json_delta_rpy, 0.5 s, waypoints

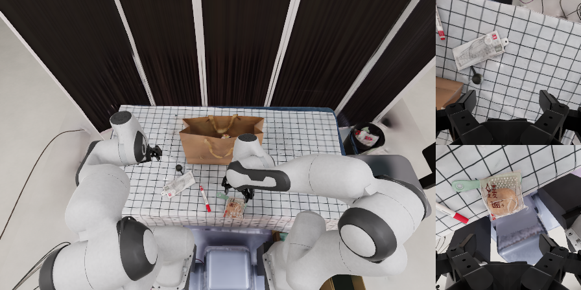R 226 -29 170, -39 7 -92, -43 -89 11, 85. L 356 375 244, 1 0 -100, -25 97 0, 85. Camera -95 27 1182, 50 3 -86, 4 -100 -1

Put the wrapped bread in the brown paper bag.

{"right": {"position": {"x": -1.5, "y": 0.0, "z": -73.4}, "rotation": {"roll": 7.2, "pitch": 0.1, "yaw": 17.0}}, "left": {"position": {"x": -0.2, "y": 0.1, "z": 0.1}, "rotation": {"roll": 0.0, "pitch": -0.1, "yaw": 0.0}}}
